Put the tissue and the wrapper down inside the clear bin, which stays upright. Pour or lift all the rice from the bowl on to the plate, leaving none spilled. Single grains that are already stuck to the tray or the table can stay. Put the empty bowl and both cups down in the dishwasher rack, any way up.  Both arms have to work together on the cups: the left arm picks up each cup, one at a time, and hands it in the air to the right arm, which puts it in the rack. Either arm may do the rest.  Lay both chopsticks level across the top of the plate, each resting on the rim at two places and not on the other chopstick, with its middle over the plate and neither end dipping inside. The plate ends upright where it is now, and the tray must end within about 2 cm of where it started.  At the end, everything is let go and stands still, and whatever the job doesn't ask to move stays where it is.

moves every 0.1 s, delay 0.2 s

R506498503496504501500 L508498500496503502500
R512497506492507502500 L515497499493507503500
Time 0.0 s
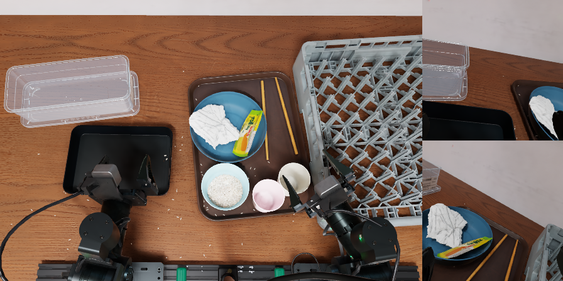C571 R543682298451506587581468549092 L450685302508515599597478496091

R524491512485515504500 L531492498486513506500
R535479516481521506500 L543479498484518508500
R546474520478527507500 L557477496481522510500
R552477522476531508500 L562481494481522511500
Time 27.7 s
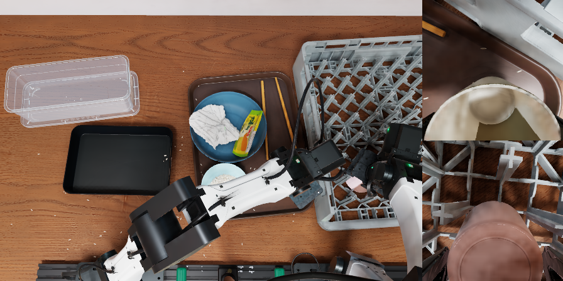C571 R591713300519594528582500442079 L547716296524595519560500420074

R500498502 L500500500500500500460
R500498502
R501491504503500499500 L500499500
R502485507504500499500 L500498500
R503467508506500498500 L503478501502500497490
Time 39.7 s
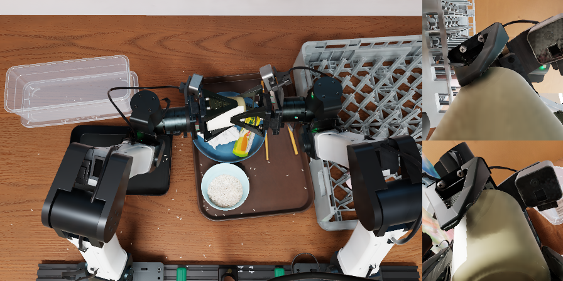C571 R505680326400500498498552585065 L508680326599500512500400503091

R542504492492505500490 L469498493501498500500
R547506492485513499490 L467502493
R547509495477519499490 L467504492
R545505496479524497490 L469504491497499500500
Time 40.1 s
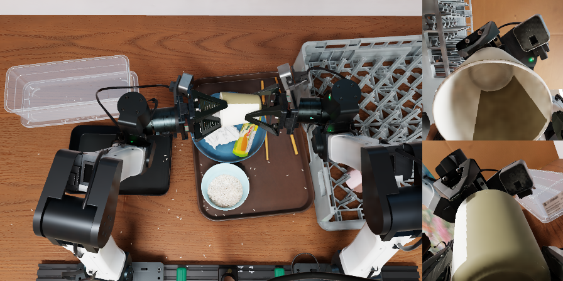C571 R516679327400500506505556583065 L501678325599499513499400499091

R543504500483527495490 L470505491496499501500
R542501505486527493490 L478509495494494503500
R542498509489526491490 L486513500494489505500
R542501509487526488490 L501512507500485510500
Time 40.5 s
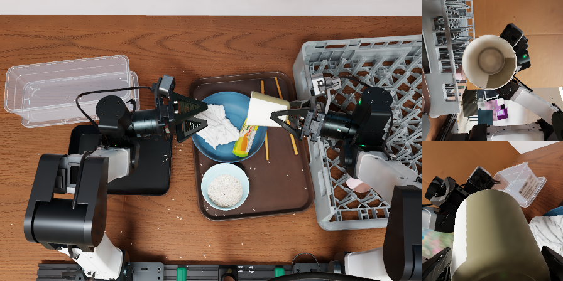C571 R530679326405509531526578558065 L491679324599500514500400501091

R543500509486525486490 L511512516503481515500
R546496512487524483490 L515514521506480523500
R549495512486523481490 L515514525508481529500
R553502513481522478490 L512518529510484536500
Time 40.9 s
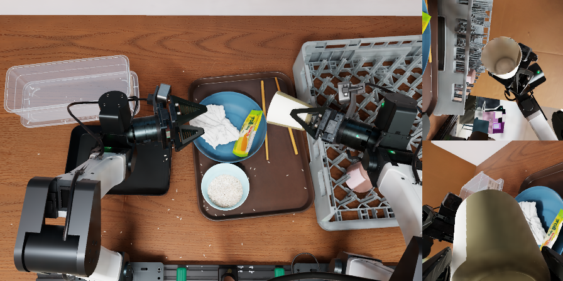C571 R543681326419531551547585525065 L492684323597513522509402516091

R555508513476522477490 L510523530510488541500
R558509513474520474490 L508527529510494546500
R561512512471519474490 L506528530509499549500
R563512510469516472490 L503530529509504551500
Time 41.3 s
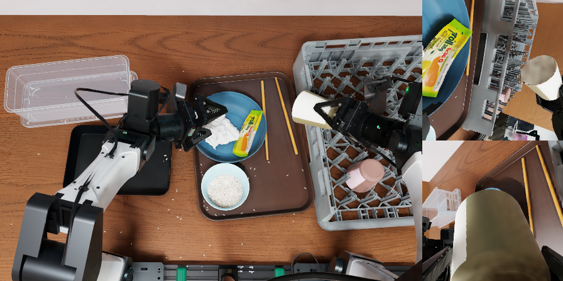C571 R558681326442561554566574488065 L500691326584546528541411521091

R563511509468514472490 L501531526508508552500
R557516507468509472490 L496528523508514551500
R552521503467506472490 L493526521508518550500
R541529500472504476490 L488525518507521549500
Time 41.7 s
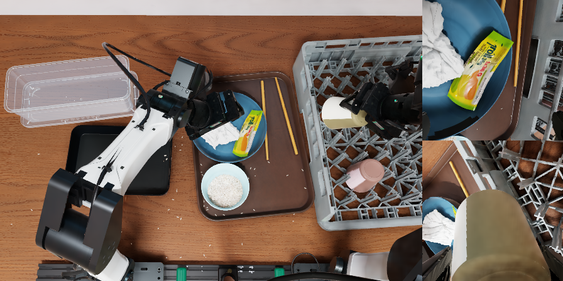C571 R575682326470590532578542454065 L505698330556581519580442514091

R532534499477502480490 L485524515505524548500
R518529498485501487490 L484523514504527546500
R510523500491501493490 L483522514502528544500
R504516501495501497490 L483520513501528541500
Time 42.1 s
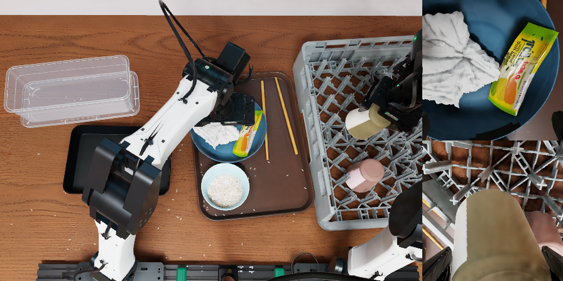C571 R587688325494600506582509443064 L506704331518598508598483491091

R500515501496501499490 L484518513501527539500
R498515501495500501490 L484514512501521531500
R497515500495500502490 L486510512502516524500
R496515500495500502490 L486506510503509516500
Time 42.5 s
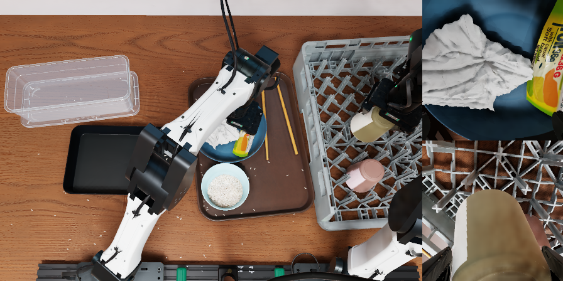C571 R590689325500600504582502443064 L505709332483599504591517462091

R496515500495500502490 L488504508503505511500
R496515500495500502490 L489503505502502509500
R495515500495500503490 L491504504502501508500
R495515501495500503490 L491505503501501508500
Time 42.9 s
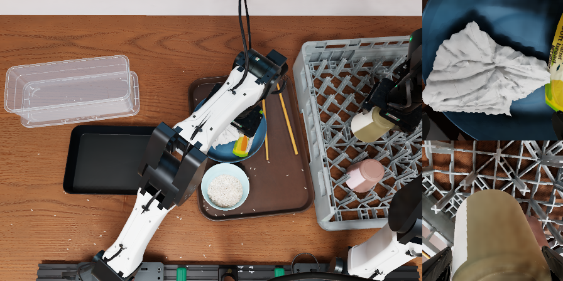C571 R590689325500600503582502442064 L504710334473596507584527453091

R496513500496500502490 L491506502501500507500
R496510500497500502490 L492506502501500507500
R496510500497500502490 L492506502501500507500
R496510500497500502490 L492506502501500507500
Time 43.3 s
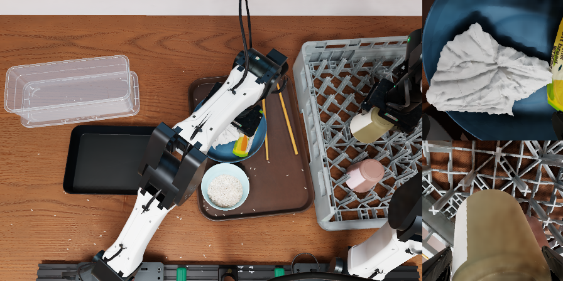C571 R590691325500600502582501443064 L503710334473596507584527453091

R496510500497500502490 L492506502501500507500
R496510500497500502490 L492506502501500507500
R496510500497500502490 L492506502501500507500
R496509500497500502490 L493506502501500506500
R497507499 L496503501501500504500
R498504499 L498500500
R498502499
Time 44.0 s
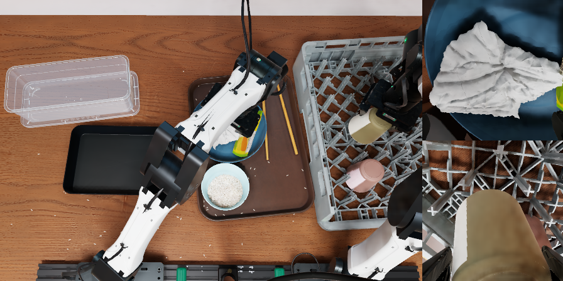C571 R590692325499600500582501443064 L502711334468595508582531452091

R499502499
R499502499
R498502499
R498502499
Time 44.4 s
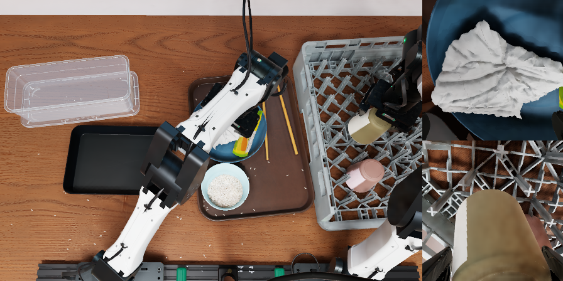C571 R590692325499600500582500443064 L501711334467594508581533452091

R498503499 L498503500500499500469
R497503498500500501490 L496505500500499500469
R496503498 L493507500499499500485
R497502498501499501490 L492507499
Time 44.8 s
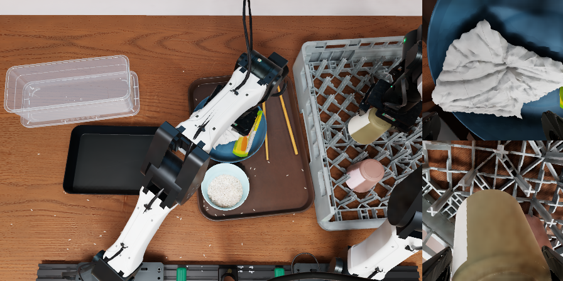C571 R590693325499600500582500443064 L501711334467594508581533452068

R496501499 L491506499499499500500
R496502498503498500490 L491505501500499499500
R496502498503498500490 L489505501
R497501498 L489501501
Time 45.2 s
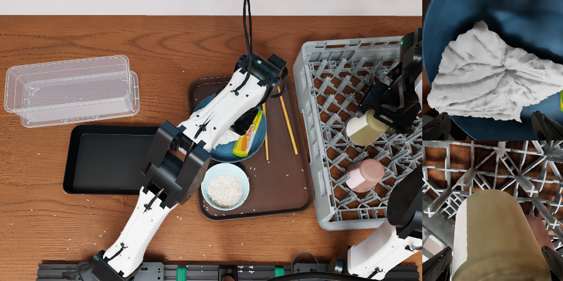C571 R589695325499600499582500443064 L501714334467594508581533452060

R498497499503499500490 L490498502501499499500
R498498499503499500490 L491498502
R498499499 L491499502
R498499499 L490498501
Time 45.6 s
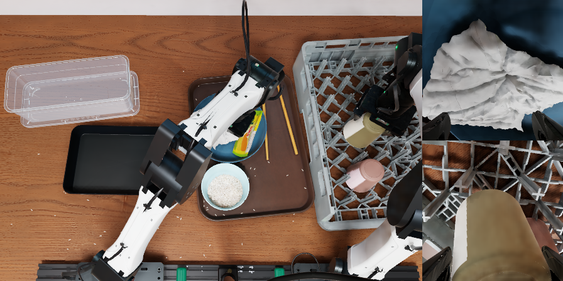C571 R589698325499600499582500443064 L500717334466594507582533453060

R498499499 L490497502
R498500499 L490496502
R498501499 L490496503
R499498499 L490493502
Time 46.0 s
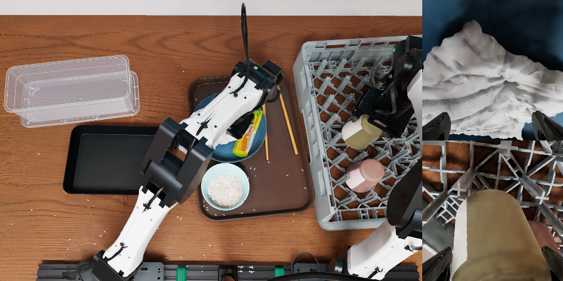C571 R588701325499600499583500444064 L500720334466594507582533453060

R499498499 L491492503
R499499499502499500490 L491493503
R498501499 L491495503
L491494502
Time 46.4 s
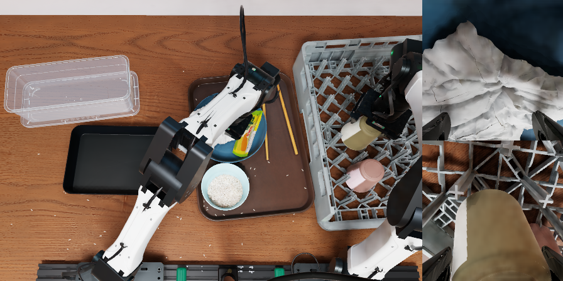C571 R588703325499600499583500444064 L499722334466594507582533453060

R498501499 L490496502
R499502499501499501490 L490498502
R499504498 L489500502
R499503499 L489500502
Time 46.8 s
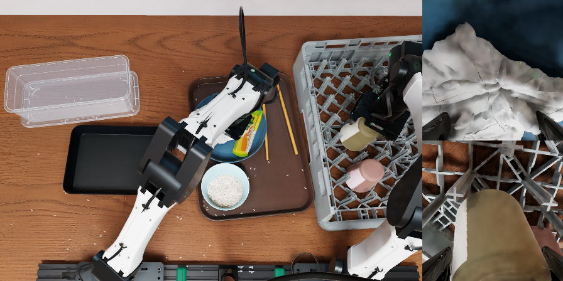C571 R588704325499600499583500444064 L499722334466594508582533453060

R499505499 L488503502
R499506499 L487505502
R499507498499499501490 L486508502
R499505498 L487508502
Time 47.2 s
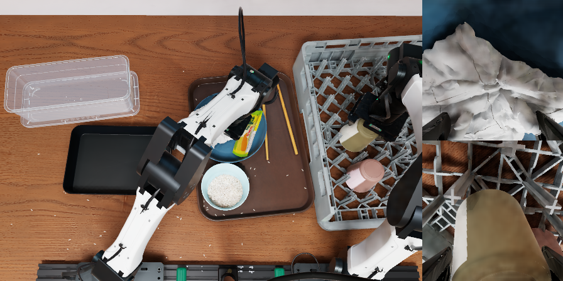C571 R588706325499600500583500444064 L499722335467594509582533453060

R499506499 L486510502
R499508499 L485513502
R500500500500500500490 L500500500500500500500
R500500500
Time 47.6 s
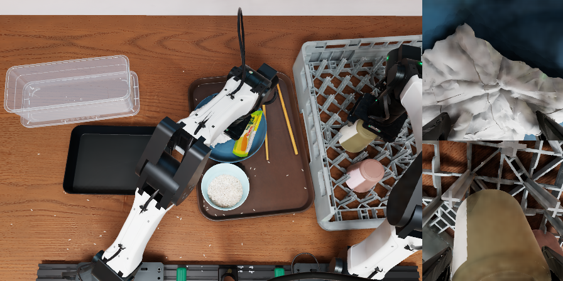C571 R588707325499600500583500444064 L499723335468594510582533453060

hold
L498502502
L498502502
L499502501
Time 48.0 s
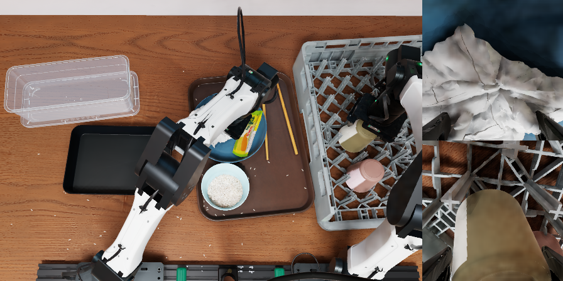C571 R588707325499600500583500444064 L499722335468594511582533453060

L499502500
hold
R499504500500500501490 L498507501500500500460
R499509500501500502490 L497513501500500500460
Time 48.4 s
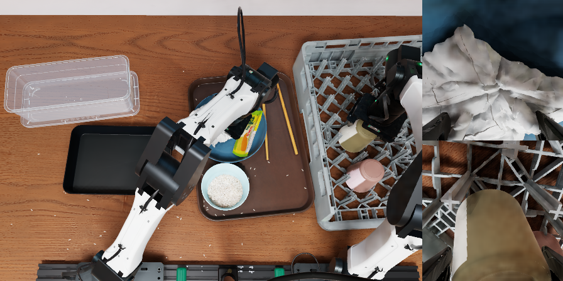C571 R588707325499600500583500444064 L499722335468594511582533453060

R499515499500501503490 L496514499499500500460
R498519496499501503490 L494513496498500501479
R499518495499501503490 L493511495497500501492
R499516495 L493509496497500501492
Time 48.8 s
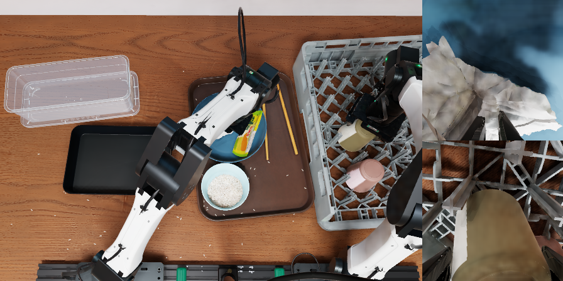C571 R588709326499600501583501444064 L500723336469594513582533453009

R500513496499500501490 L493509496497500501492
R500512496 L494509496
R500510496 L494508496
R501507496 L494508496
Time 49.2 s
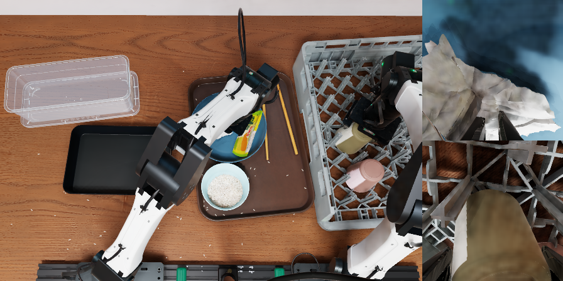C571 R588713325498600501583502444064 L500723336469594512582533453009

R501506496 L494508496
R501506496 L494508496
R501506496 L494508496
R501506496 L494508496
R500506496 L494508496
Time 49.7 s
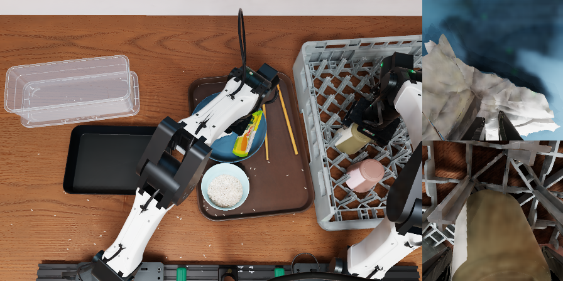C571 R588714325498600501583502444064 L500724336469594512582533453009

R500506496 L494507497
R500506496 L495505497
R499506496 L495504498
R499506496 L495504498
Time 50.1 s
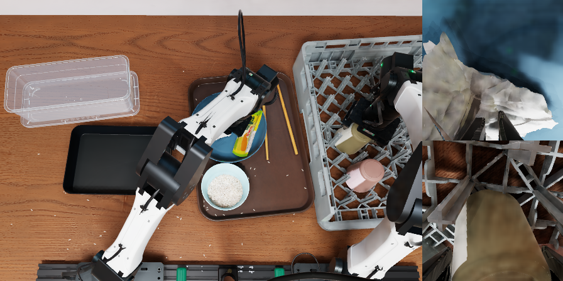C571 R588714325498600501583502444064 L499725336468594512582533453009

R499506496 L495504498
R500506496 L495504498
R500506496 L495504498
R500506496 L495504498
R499506496 L495504498
R499506496 L495503498
R499506496 L496503498
R500506496 L496503498
R500506496 L496503498
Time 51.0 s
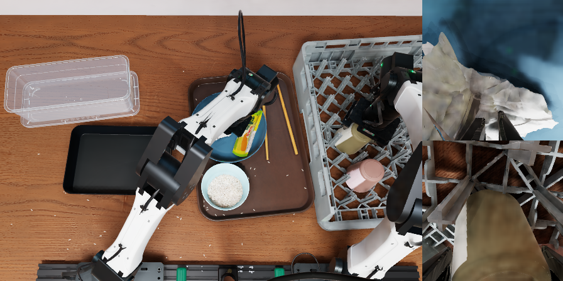C571 R588714325498600501583502444064 L499725336468594512582533453009

R500506496 L496503498
R499506496 L496503498
R499506496 L496503498
R499506496 L496503498
R500506496498500500529 L499487500501499499492
R500506496498500500529 L503470502502499497492
R501500498499500500523 L503447502504499497492
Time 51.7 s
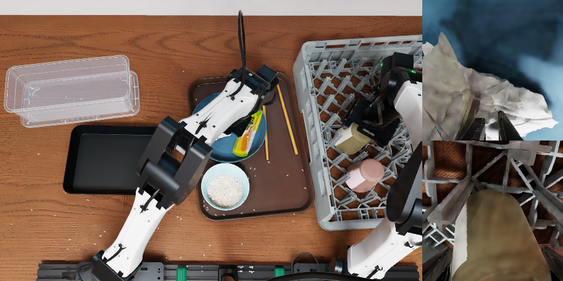C571 R588714325498600501583502444067 L499725336468594512582533453009

R502491501501500499500 L505425503506500495492
R502471503503500499500 L500408508511500492492
R503452506506500498500 L491398509513500490492
R501432507510497498500 L474401506514499491492
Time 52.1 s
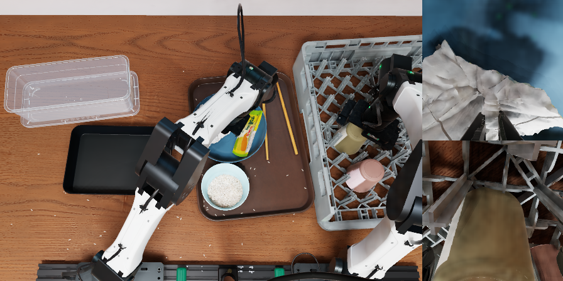C571 R587715324497600498583501444092 L496716333465593507580534451009

R498417505513494498500 L462411503514499492492
R487424490515483500500 L452428504513498491492
R478438479517474502500 L444442504511496491492
R466461464517464505500 L436460509509493491492
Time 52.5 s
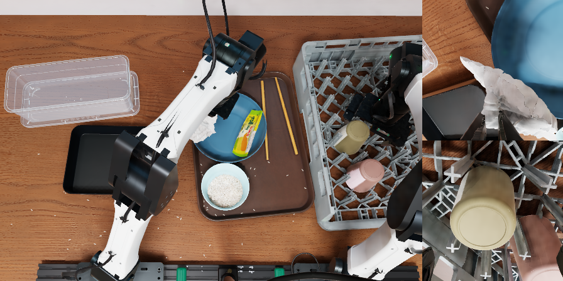C571 R587700322497600499584501446092 L487691335471595515584533457009

R459480454517457506500 L432472512509491490492
R457495453516455507500 L430479512508490490492
R457500456516455507500 L431480512508490490492
R465501467513464506500 L433480516509491490492
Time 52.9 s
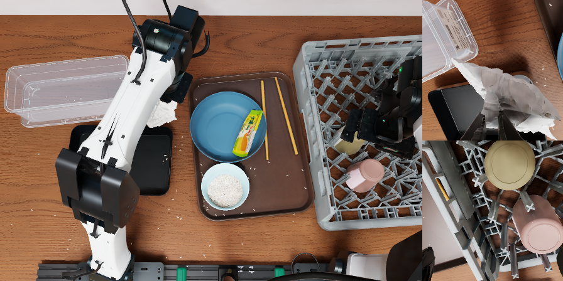C571 R578689309491599513596512476092 L462683339475595519591529472009

R473500477511472505500 L434481520509491490492
R483497490508482504500 L434481520509491489492
R489496496505489502500 L434480523510491489492
R493494499504493502500 L434482525510491489492
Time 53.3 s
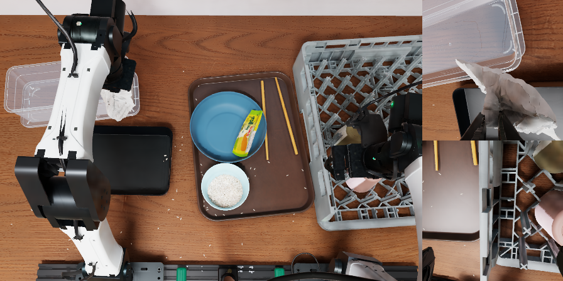C571 R569691298481596518598518510092 L435682344479596519597523490009

R494494499504496501500 L435485524509491490492
R495494499504497501500 L443491522508492490492
R495494499503497501500 L451497522508494491492
R496494499503498501500 L470517520505497492492
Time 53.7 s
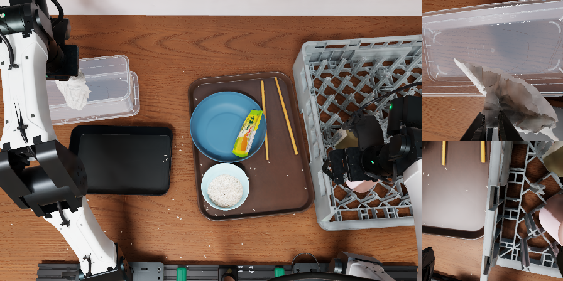C571 R568691298479596518597518515092 L408681350484596521599514508009

R496494500504498501500 L485533518501500493492
R496494500504498501500 L498543516499502494492
R496494499503498501500 L505551513497502494492
R496494499503498501500 L506551508496502495492
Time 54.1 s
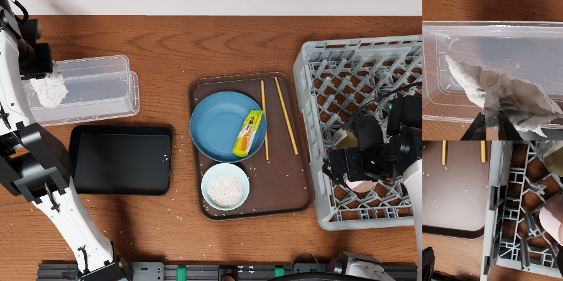C571 R568691298479596518597518516092 L394691354489597521598508516009

R496494499503498501500 L505548506495501496492
R496494499503498501500 L505540504495501496492
R496494499503498501500 L505535504496501497492
R496494499503498501500 L505525502497501498492
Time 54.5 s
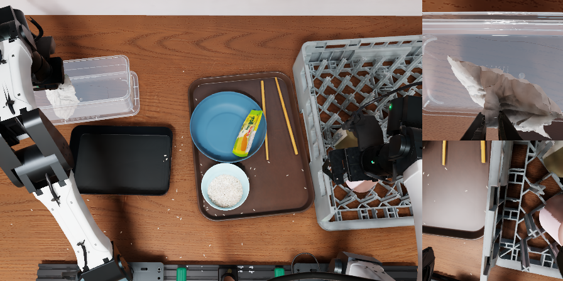C571 R568691298479596518597518516092 L394709356493599514599505515009

R496495499503498501500 L504520501498501498492
R497496499 L505512500
R498498499 L505509500
L505508499
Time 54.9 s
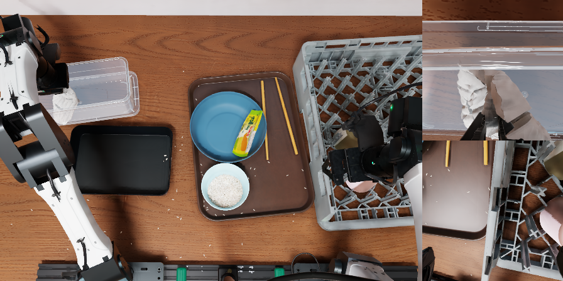C571 R567690298478595520597518517092 L394716357494599512599504515009

L505507499
L505507499
L505507499
L505507499
L505507499
L505507499
L504507499
L504506499
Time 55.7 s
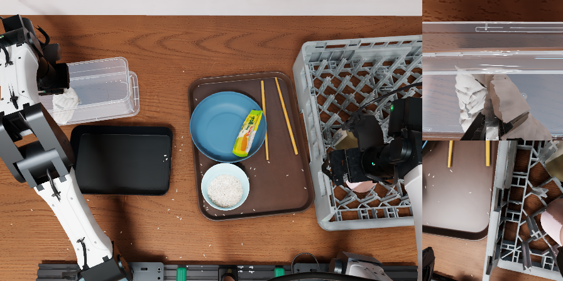C571 R567690298478595521597519518092 L394717357495599512599503515009

L503503499
L502499500
L501492503
L501490504
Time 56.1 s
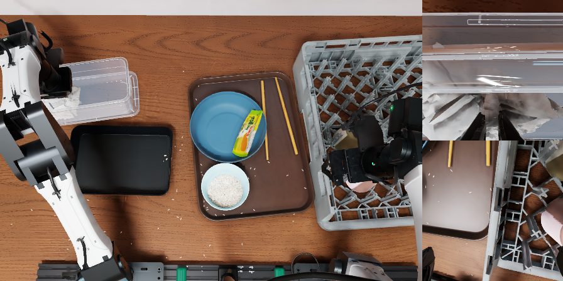C571 R567690298478595521597519518092 L395721356497600509599502515009

L501490504
L501490504
L501490504
L500490504
L501490504
L500490504
L500490504
L500490504
L500490504
L500490504
L500490504
L499490504
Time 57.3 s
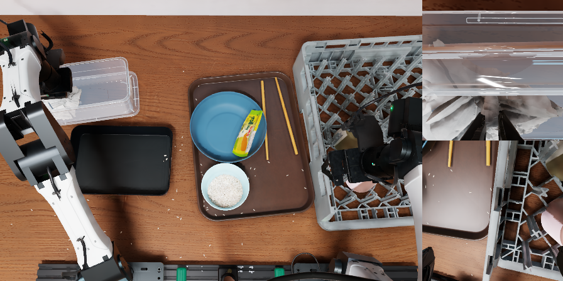C571 R567690298478595521597519518092 L395721356497600509599502514009

L498490504
L498490504
L498490504
L498491504
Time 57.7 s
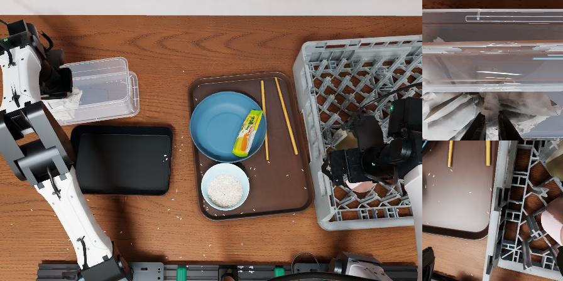C571 R567690298478595521597519518092 L395721355497600509599502514009

L498492503
L499492503
L499493503
L499493502
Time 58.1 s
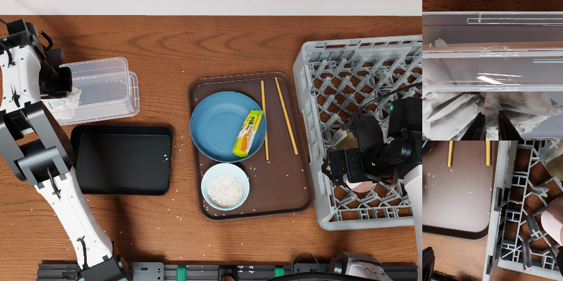C571 R567690298478595521597519518092 L395721356497600509599502514009

L499493502
L499493502
L499493502
L499493502
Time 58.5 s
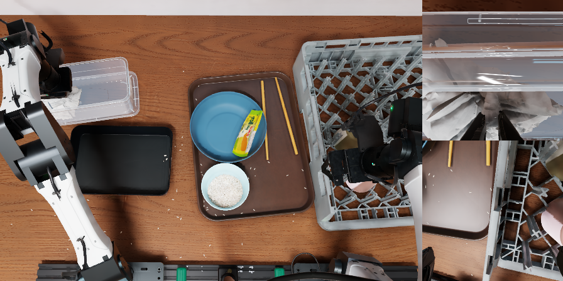C571 R567690298478595521597519518092 L395721356497600509599502514009

L499493502
L499493502
L499493502501500501540
L499493502501500501540
L499493502502500501528
L499495502
L499487503
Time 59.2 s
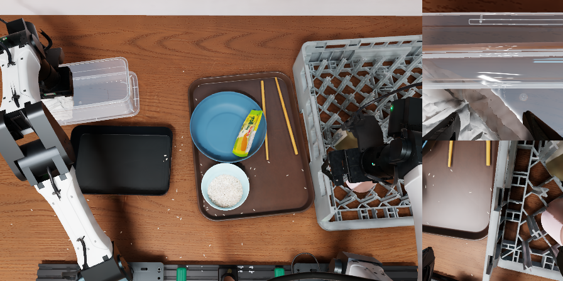C571 R567690298478595521597519518092 L395720356496600509599502514047

L498478505503500501500
L498458505505500502500
L499445503506500502500
L501432497508500503500
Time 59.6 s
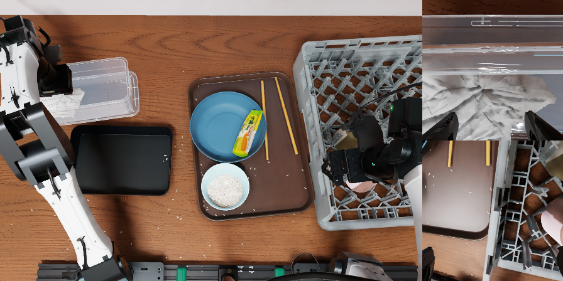C571 R567690298478595521597519518092 L394717356496599510599502514049

L501423496510500504500
L513430489508501502500
L522443487507502501500
L538464486505504498500
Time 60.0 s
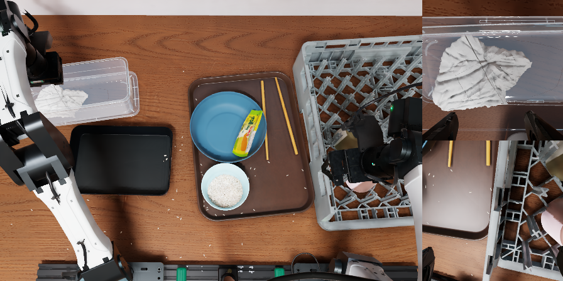C571 R567690298478595521597519518092 L395698354494599514599504514049

L553482486503506495500
L568502486500508492500
L576513487499509490500
L582517485498509488500
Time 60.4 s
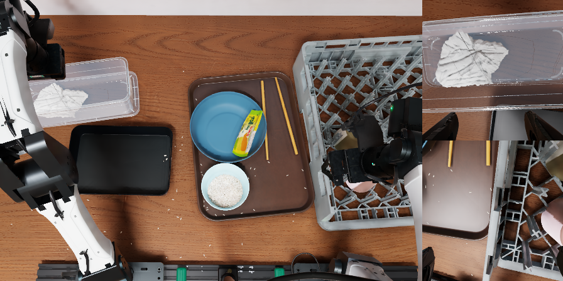C571 R567690298478595521597519518092 L406683350493598521599505509049

L583517484498508488500
L582515483498507487500
L582514483498507487500
L581514482497507487500
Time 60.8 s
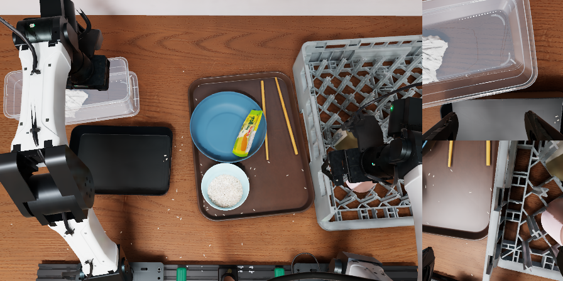C571 R567690298478595521597519518092 L432687346503598520600498495049

L581515481495507487500
L581521481492506488500
L581528481490506489500
L582524484491506489500
